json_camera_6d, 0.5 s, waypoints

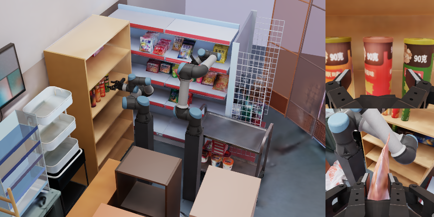R 213 -371 4010, -79 58 20, -21 -57 79, 28. L -528 -242 4019, -94 -21 28, 35 -55 76, 82. Camera 2003, 0 -81 -59
{"right": {"position": [0.213, -0.371, 4.010], "rotation": [-0.571, -0.584, -0.577, -0.215, -0.572, 0.792], "gripper": 0.028}, "left": {"position": [-0.528, -0.242, 4.019], "rotation": [0.001, -0.811, -0.586, 0.351, -0.548, 0.759], "gripper": 0.082}}

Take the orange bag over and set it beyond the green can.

{"right": {"position": [0.203, -0.386, 4.015], "rotation": [-0.589, -0.569, -0.574, -0.222, -0.570, 0.792], "gripper": 0.028}, "left": {"position": [-0.528, -0.242, 4.019], "rotation": [0.000, -0.810, -0.586, 0.351, -0.549, 0.759], "gripper": 0.082}}
